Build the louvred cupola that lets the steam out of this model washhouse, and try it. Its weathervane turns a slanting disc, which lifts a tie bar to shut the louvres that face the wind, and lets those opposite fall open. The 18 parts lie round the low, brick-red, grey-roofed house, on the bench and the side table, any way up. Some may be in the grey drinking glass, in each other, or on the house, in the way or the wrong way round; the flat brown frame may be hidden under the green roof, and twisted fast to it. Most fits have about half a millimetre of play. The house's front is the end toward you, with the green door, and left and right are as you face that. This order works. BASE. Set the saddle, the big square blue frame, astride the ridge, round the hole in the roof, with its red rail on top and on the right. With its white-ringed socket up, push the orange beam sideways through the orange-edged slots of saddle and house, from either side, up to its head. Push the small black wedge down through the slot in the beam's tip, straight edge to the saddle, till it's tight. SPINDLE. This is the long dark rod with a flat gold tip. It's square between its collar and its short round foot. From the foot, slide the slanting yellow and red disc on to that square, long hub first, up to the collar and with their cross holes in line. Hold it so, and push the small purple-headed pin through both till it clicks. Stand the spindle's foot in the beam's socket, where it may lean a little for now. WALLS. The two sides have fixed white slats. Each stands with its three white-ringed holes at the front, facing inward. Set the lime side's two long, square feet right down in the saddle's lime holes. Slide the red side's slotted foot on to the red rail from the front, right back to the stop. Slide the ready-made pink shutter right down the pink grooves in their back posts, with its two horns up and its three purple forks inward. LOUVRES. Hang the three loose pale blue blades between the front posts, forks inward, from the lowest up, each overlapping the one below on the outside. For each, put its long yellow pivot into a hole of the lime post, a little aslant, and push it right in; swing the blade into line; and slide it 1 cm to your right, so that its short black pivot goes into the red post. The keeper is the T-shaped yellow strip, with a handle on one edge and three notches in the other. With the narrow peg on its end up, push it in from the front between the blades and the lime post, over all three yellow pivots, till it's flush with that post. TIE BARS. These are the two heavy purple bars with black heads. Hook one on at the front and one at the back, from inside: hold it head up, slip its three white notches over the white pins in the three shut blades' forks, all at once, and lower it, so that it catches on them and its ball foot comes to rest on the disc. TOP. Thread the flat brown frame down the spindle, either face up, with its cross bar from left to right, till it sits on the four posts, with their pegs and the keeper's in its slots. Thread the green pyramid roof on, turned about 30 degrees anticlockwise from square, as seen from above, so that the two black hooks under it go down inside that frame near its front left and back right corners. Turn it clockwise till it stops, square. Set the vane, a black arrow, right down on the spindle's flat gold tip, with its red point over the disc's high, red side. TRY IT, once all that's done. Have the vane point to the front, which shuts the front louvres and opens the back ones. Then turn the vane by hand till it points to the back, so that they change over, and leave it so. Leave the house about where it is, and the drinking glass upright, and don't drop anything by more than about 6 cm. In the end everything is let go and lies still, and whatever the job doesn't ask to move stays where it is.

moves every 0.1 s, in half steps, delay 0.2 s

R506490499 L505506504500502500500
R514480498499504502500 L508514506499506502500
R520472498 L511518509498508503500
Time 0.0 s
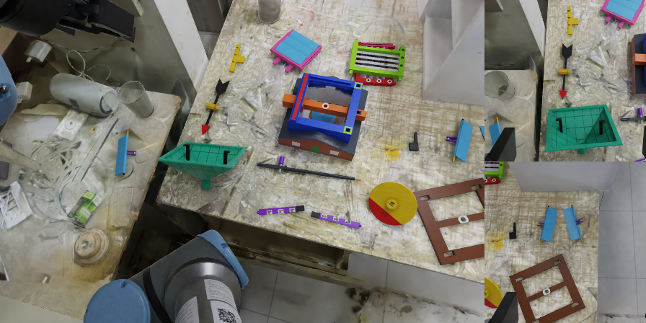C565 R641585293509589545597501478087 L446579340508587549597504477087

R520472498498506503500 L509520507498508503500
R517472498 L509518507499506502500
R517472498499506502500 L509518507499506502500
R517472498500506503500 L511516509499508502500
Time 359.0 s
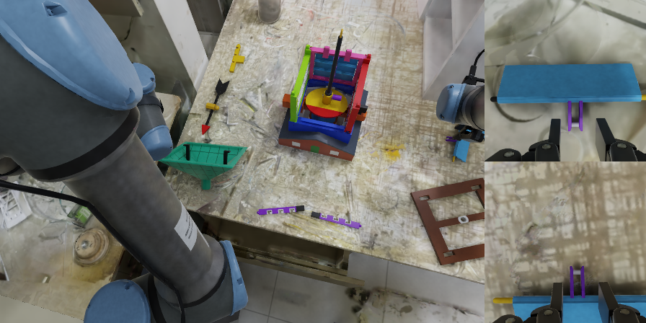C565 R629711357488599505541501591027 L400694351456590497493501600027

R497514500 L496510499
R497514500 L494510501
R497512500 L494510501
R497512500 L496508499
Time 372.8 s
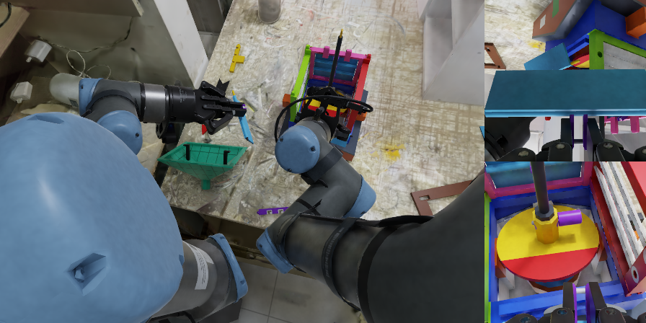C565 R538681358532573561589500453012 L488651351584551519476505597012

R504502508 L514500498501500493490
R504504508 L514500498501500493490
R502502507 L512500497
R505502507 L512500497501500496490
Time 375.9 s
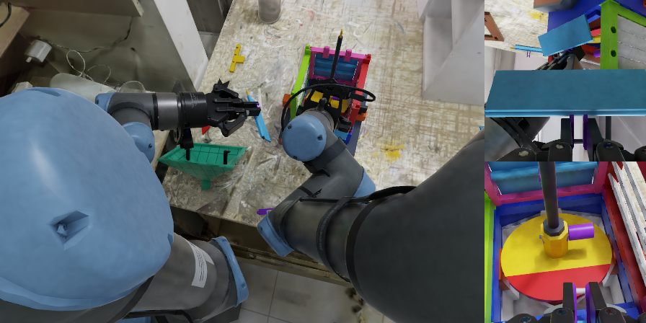C565 R539682364528574561590501457012 L495651351589540521474506596012

R496500502
R495500503
R493500502
R493500502
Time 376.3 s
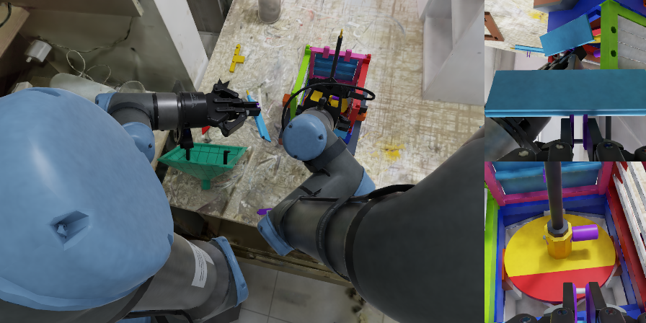C565 R539682364528574561591501457012 L495651351589540521474506596012

R493500502
R495500503500498500490
R493500502
R493500502
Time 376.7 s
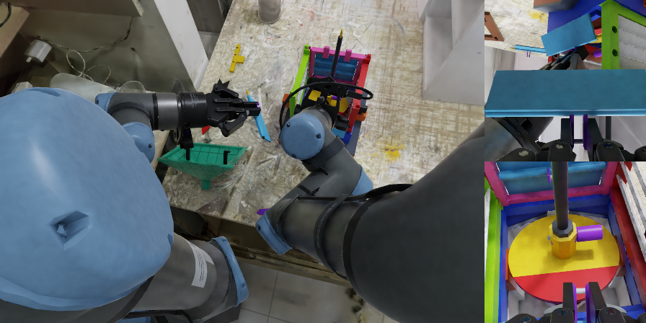C565 R538682365528574561591501458012 L495651351589540521474506596012

R493500502
R492500504
R500500500
hold
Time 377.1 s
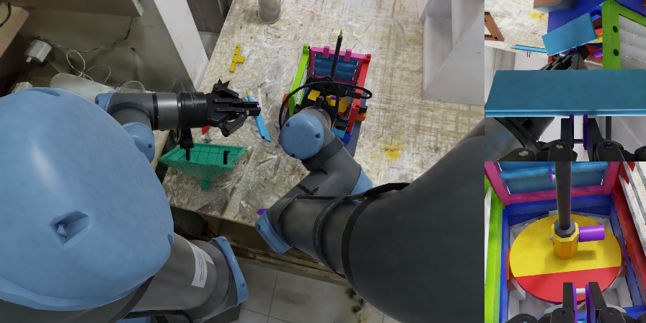C565 R537683365528574561591501458012 L495651351589540521474506596012

R501498498
hold
hold
R498498499
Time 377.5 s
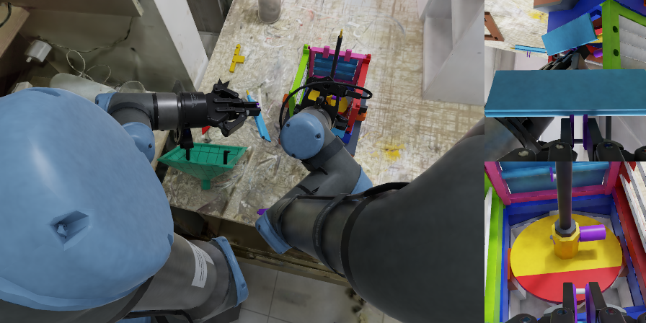C565 R537682365527574561591501458012 L495651351589540521474506596012

R497498500
R494498501
R494498501
R494498501
R493498502
R492498504500498500490
R492498504
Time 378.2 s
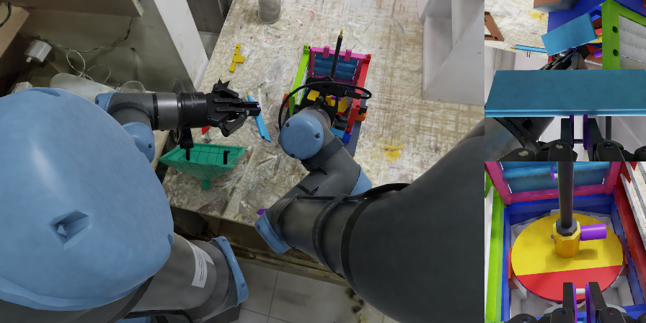C565 R537683365527574561591501458012 L495651351589540521474506596012

R492500504
R493500505
R492500504500498500490
R495500503
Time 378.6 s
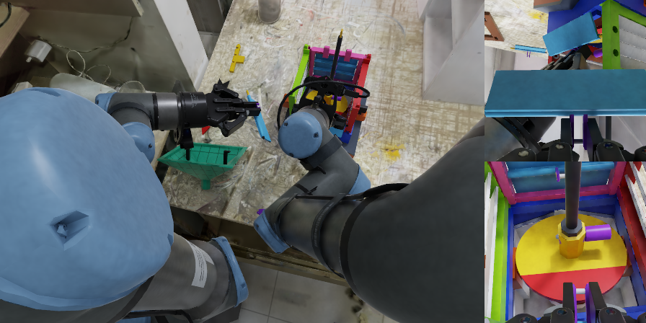C565 R536682366527574561591501459012 L495651351589540521474506596012

R493500502
R495502503500494500490
R496502505500490500490
R498502506500488500490
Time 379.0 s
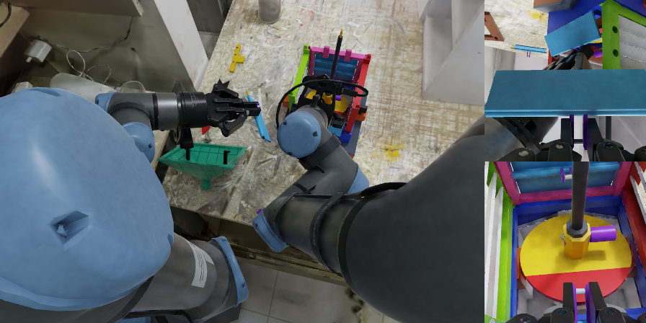C565 R535682366526574562592501460012 L495651351589540521474506596012

R501502506500490500490
R501502506500490500490
R503502502
R504502498
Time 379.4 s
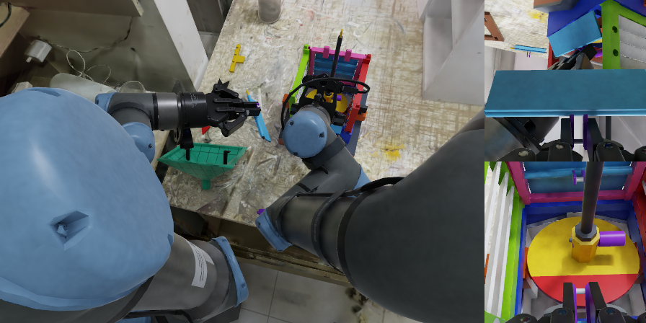C565 R535682367521574564594501467012 L495651351589540521474506596012

R505502497
R505500497
R507500498
R507500498
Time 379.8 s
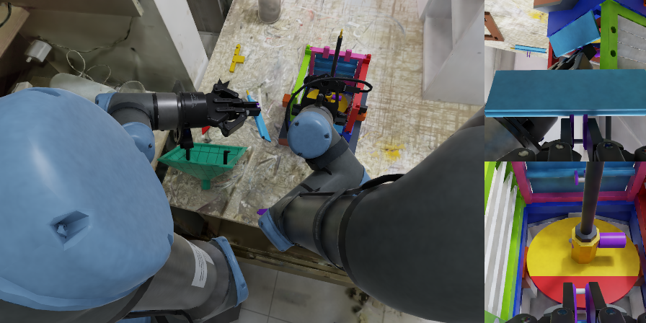C565 R535682367521574564595501468012 L495651351589540521474506596012

R507500498
R507500498
R507500498
R506500499
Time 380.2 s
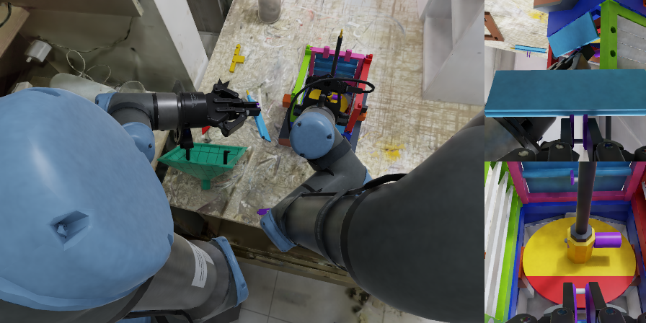C565 R536682367521574564595501468012 L495651351589540521474506596012

R504500498
hold
R500500500
hold
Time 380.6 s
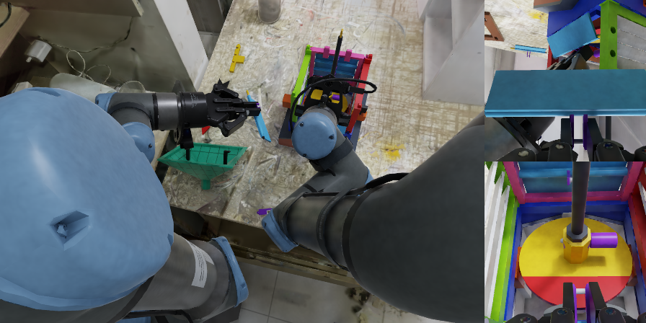C565 R537682366520574564595501468012 L495651351589540521474506596012

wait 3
R500498500498500499514
R500498500500500500514
R500498500500500500514
R500500500500500500506
hold
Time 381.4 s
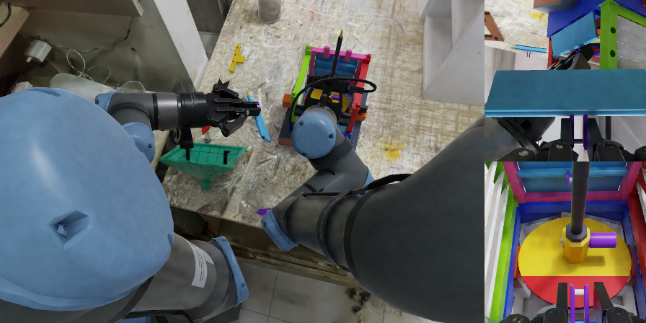C565 R537682367520574564595501468026 L495651351589540521474506596012

hold
hold
hold
R497490495 L507504501498496503490
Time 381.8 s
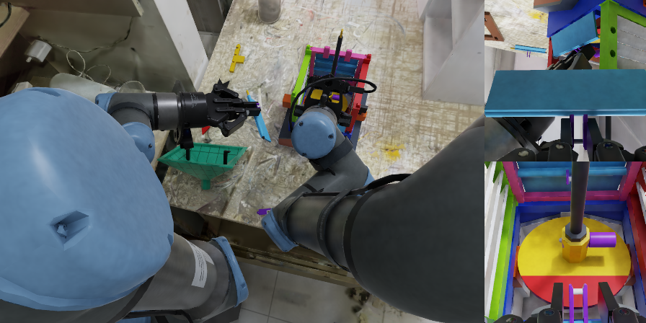C565 R537682366521575563595500468026 L495651351589540521474506596012

R494482488 L514508501494492508490
R493474479 L522510502491490511490
R493474479 L522510502493490512490
R495474481 L522510502493490512490
R498474483502498501500 L522512502491490511490
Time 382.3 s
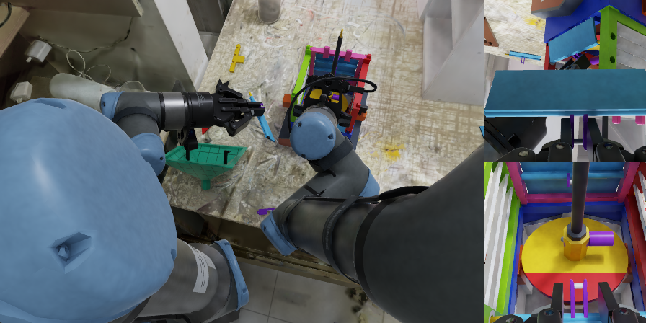C565 R536678364521575563595501468026 L498652351586546524469508595012

R501472483503496500500 L520512501490490510490
R502470484503494500500 L520512501493490509490
R501472486 L517510501493490509490
R506474487502492501500 L517510501493490509490
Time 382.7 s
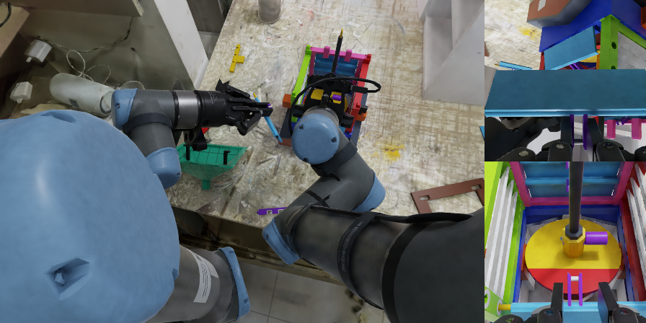C565 R536673361520574565595501470026 L502654351580553527462511592012

R509474489504488501500 L514510501493492509490
R513472490504486501500 L516510500494492508490
R513472490504488501500 L516510502494492508490
R514472488504488501500 L516510502494492508490
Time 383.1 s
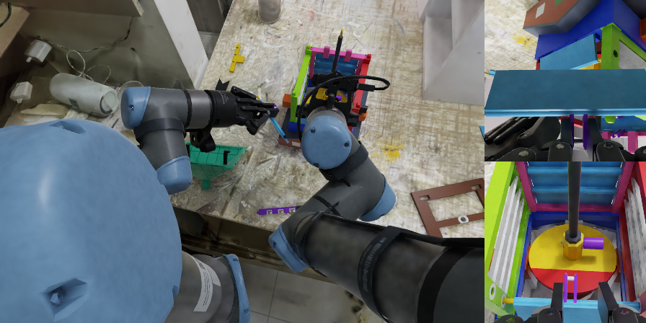C565 R537668359515572568597502476026 L505655351576559529457512589012

R513476490504488501500 L513510503494494508490
R515478491504486501500 L513508503494492508490
R516478490504486501500 L517508504493490509490
R517476488504484501500 L520510503493488512490
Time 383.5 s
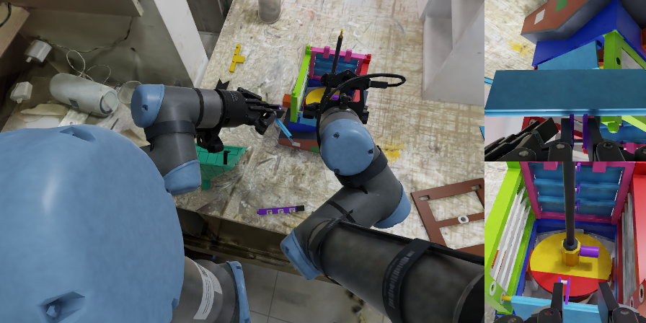C565 R539663357509570570599504484026 L508657352571563530452513587012

R518474487506484499500 L520512503493490512490
R517476488506484499500 L519510502493490509490
R520480488507482501500 L520512503491490511490
R520482488506480502500 L523512503490488513490
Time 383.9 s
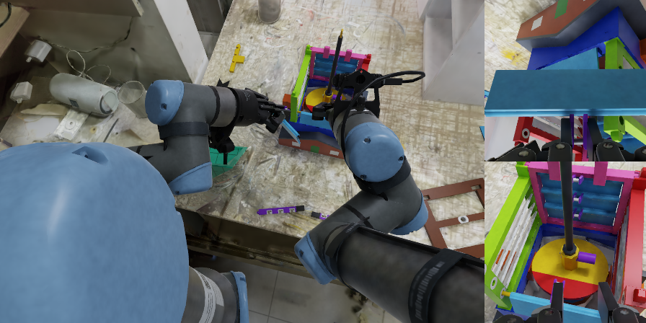C565 R542659355501568574600504494026 L512659352564570532445513582012

R522482485506478502500 L527514504490486515490
R521482486507480501500 L526512503492486514490
R522488485507478501500 L526514503492486514490
R522494485507478501500 L525514504489486514490
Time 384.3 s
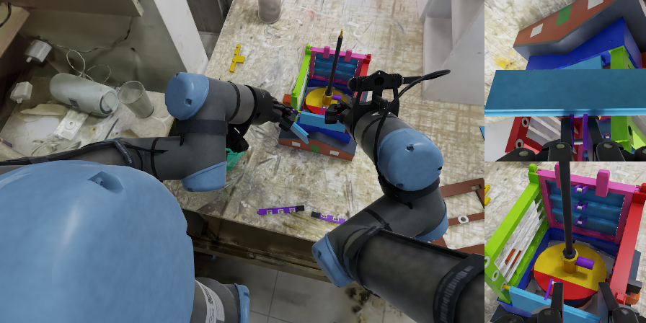C565 R546655353491564576600505508026 L516661352555577532437513577012

R524496483507476501500 L527516504488486516490
R521498486507482501500 L523512503490488513490
R521502486507480501500 L524514502490488513490
R522508485504480501500 L526514503490486513490
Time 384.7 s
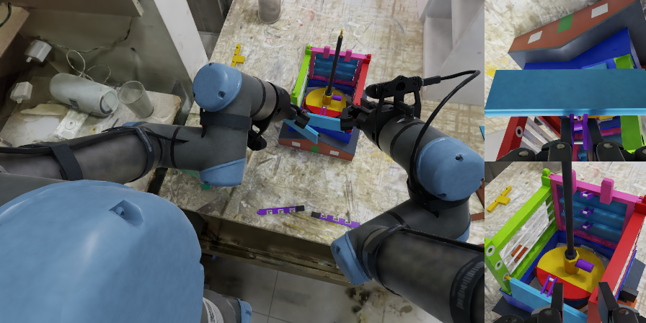C565 R550654351479560577597505522026 L521663353545583531430512570012

R524510483507476501500 L529516502489486517490
R520508485504480501500 L523514503492488514490
R520514485507482501500 L523512503490488513490
R520516485506482502500 L523514503490486513490
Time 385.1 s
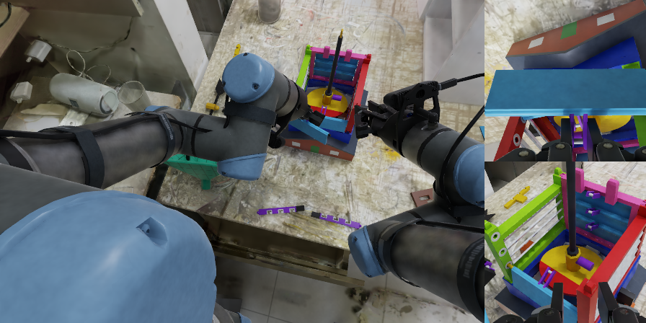C565 R554655348469557576593505535026 L526666353535589529423509564012

R522522485507480501500 L526514503489486514490
R521520486504478501500 L524514502490488515490
R518522487506480499500 L522512502490488513490
R517524488506482502500 L522512502491490511490
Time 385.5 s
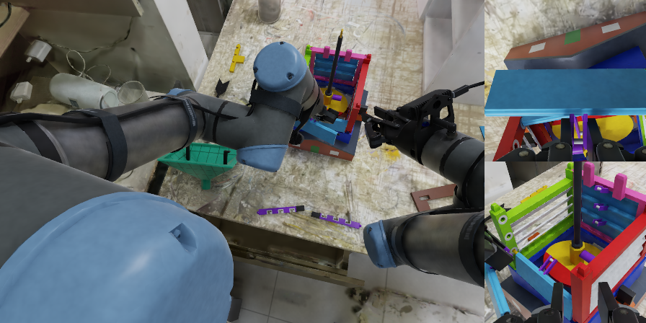C565 R557658345459554574588504547026 L530668354525593526418507556012

R517526488507484501500 L519512502493490509490
R516526490504484501500 L519512502494492511490
R514524488504486501500 L516510502494490511490
R511516493502490501500 L510508503495494506490
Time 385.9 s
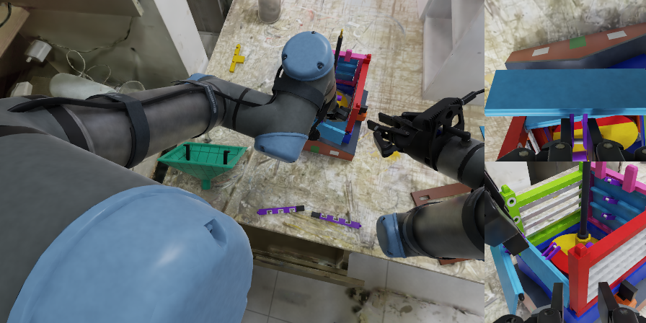C565 R560662343450550571583502556026 L534670354517596523414503551012

R509516495503492500500 L508506506498496503490
R508516493503492500500 L507508508498498503490
R509520492504492501500 L508508509
R508518493502492501500 L508506506498496503490
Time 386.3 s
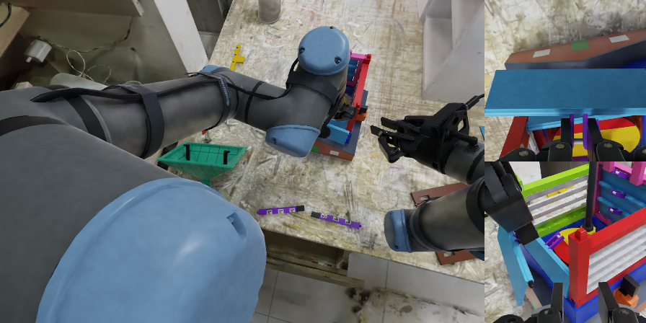C565 R562665342446549568579501562026 L536671355513597521412502548012

R508516496502492501500 L507506508
R507514495502494501500 L507506508498496503490
R507514495503496500500 L505506507
R502508497 L505504507
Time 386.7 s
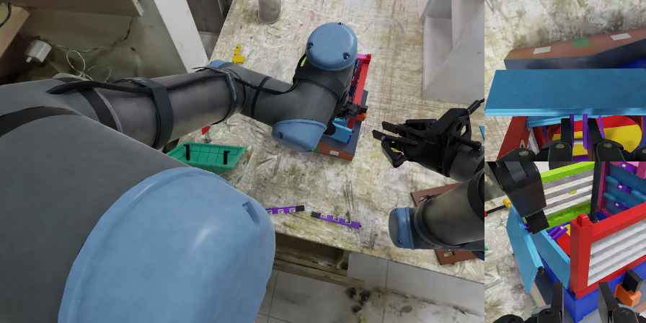C565 R564668341442547567576501565026 L537672356512597520411501546012

R503504500 L504506508
L503506510
L503506510
L503504510
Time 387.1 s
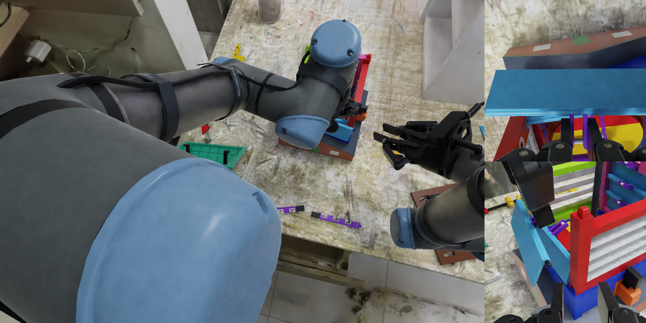C565 R564669341442547567575500566026 L538672357511597520411500546012

L501504508
L501504508
L499504507
L501504508
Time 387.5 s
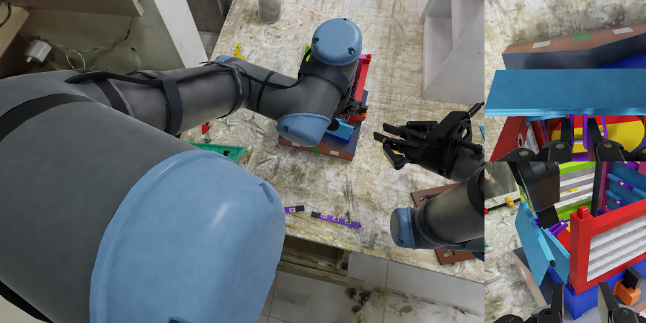C565 R564669341442547567575500566026 L538673358511597520411500546012

L501502506
L501502506
L499504504
L499504507
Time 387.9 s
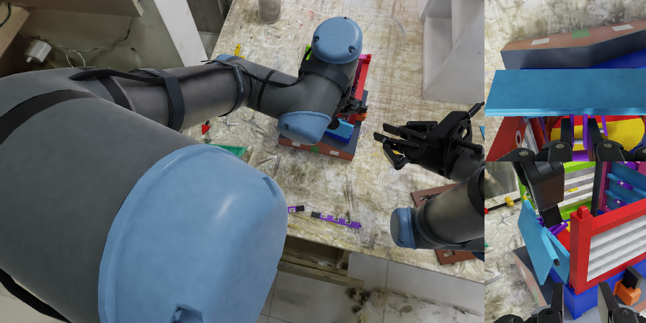C565 R564669341442547567575500566026 L539673359511597520411500546012

L501504508
L501502508
L501504506
L501504506
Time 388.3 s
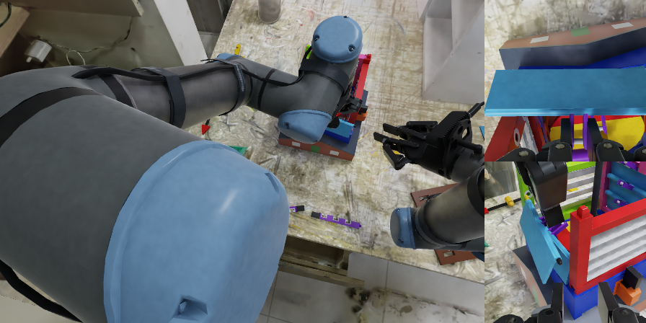C565 R564669341442547567575500566026 L539673360511597520411500546012

L501504506
L501504506
L499504504
hold
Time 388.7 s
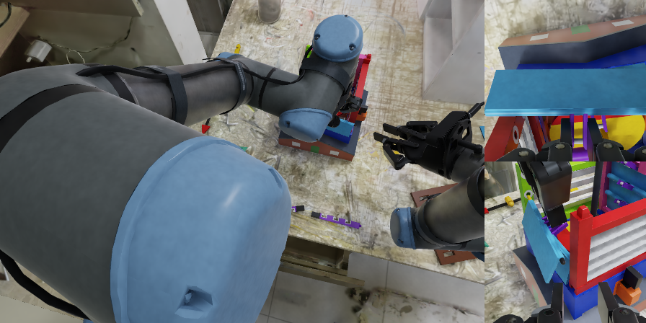C565 R564669341442547567575500566026 L539673361511597520411500546012

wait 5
L499500502
L498500503500498500490
L498500503500496500490
L498500506
L498500506500494500490
L496500505
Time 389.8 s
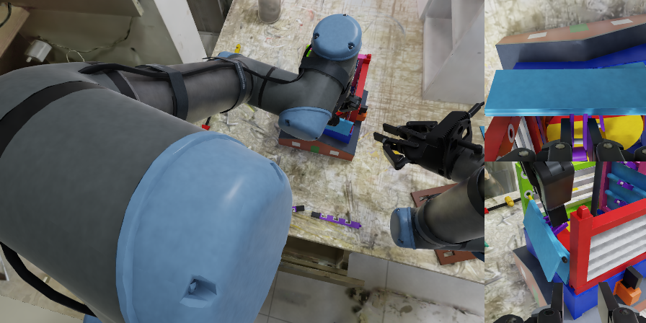C565 R564669341442547566575500566026 L539674362511597520410501545012

L495500503500494500490
L498500503
L496500502
L496500502
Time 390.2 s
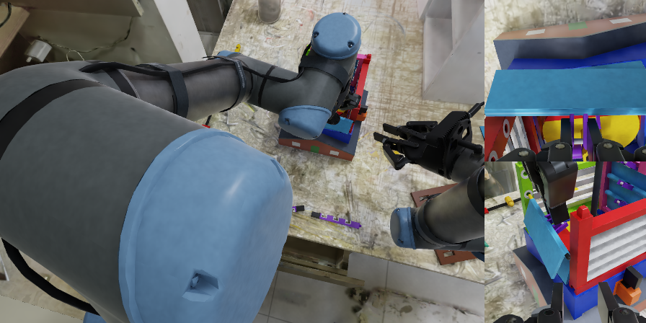C565 R564669341442547566575500566026 L538674363510597520409501542012

L493502502
L493500502
L494500501
L494500501500498500490
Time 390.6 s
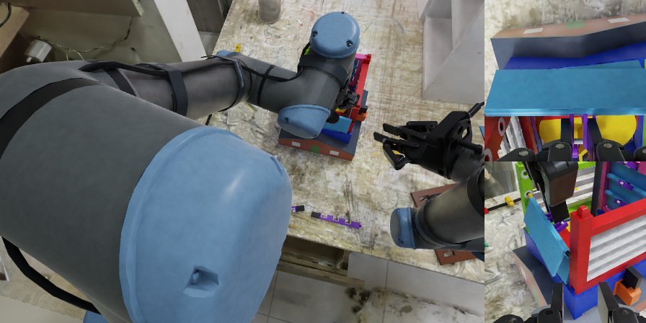C565 R564669341442547566575500566026 L537674363510597521409501542012

L494500501
L493500502
L494498501
L494498501
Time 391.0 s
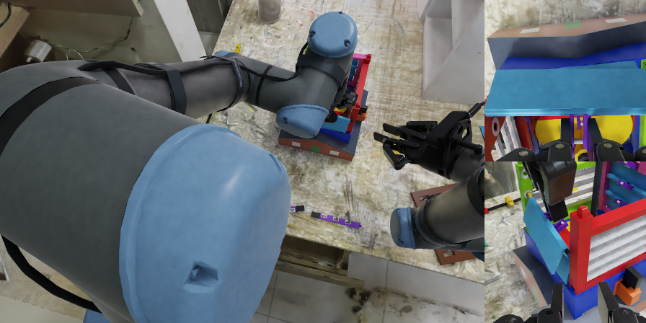C565 R564669341442547566575500566026 L537674364510597521409501541012

L494498501
L494498501
L494498501500498500490
L495498503
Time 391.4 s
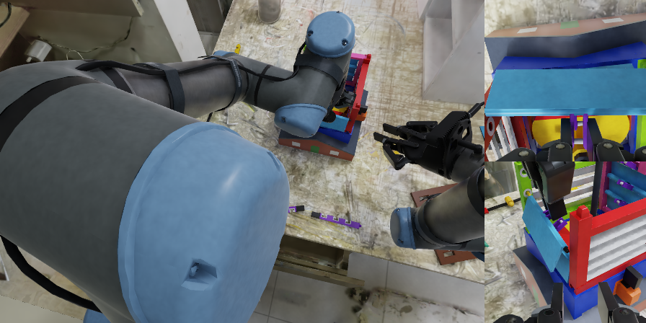C565 R564669341442547566575500566026 L536674364510597521409501541012

L495498503
L493498502500498500490
L493498502
L493498502
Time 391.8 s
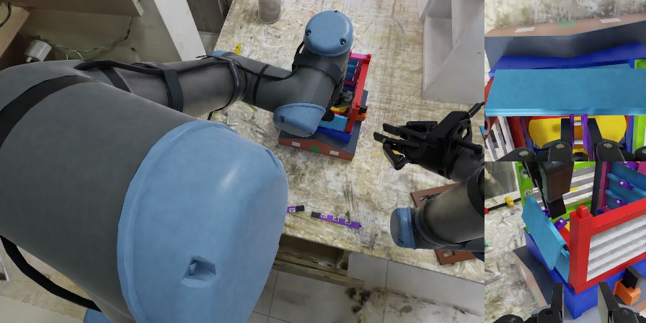C565 R564669341442547566575500566026 L535674365510597521408501540012

L496498502500498500490
L496498502
L496498502500494500490
L498498503500490500490
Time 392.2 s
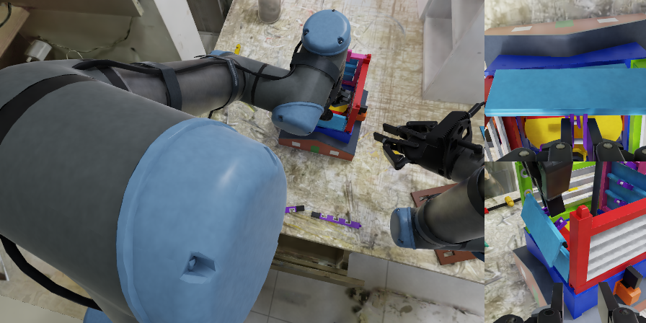C565 R564669341442547566575500566026 L534674365510597521408501539012

L499498504500488500490
L501500506500488500490
L500500503499490502490
L503500500
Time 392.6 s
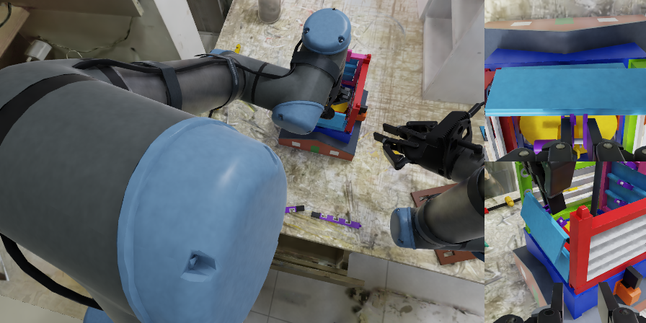C565 R564669341442547566575500566026 L534674366509597521406501533012

L504500498
L505502497
L505502497
L507500495
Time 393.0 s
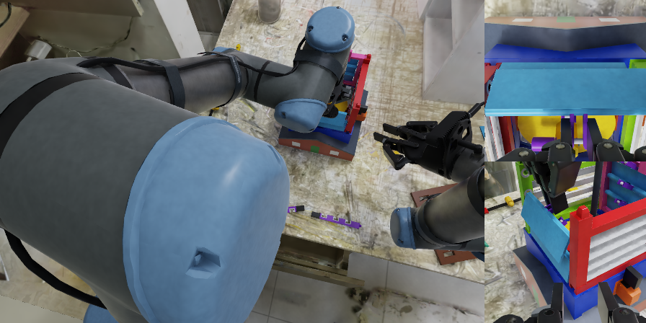C565 R564669341442547566575500566026 L534674367508597521405501531012

L505500497
L505500497
L505500497
L507500495
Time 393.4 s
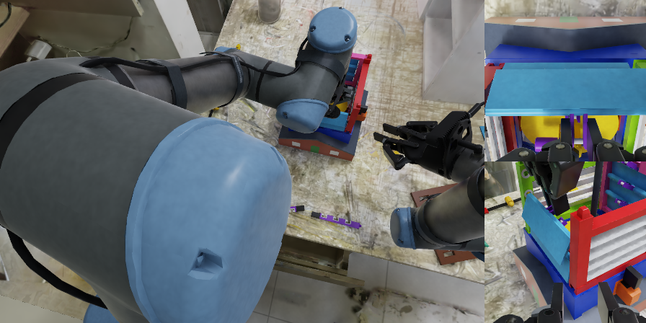C565 R564669341442547566575500566026 L535674366507597521405501531012

L507500495
L508500496
L507500498
L503500500
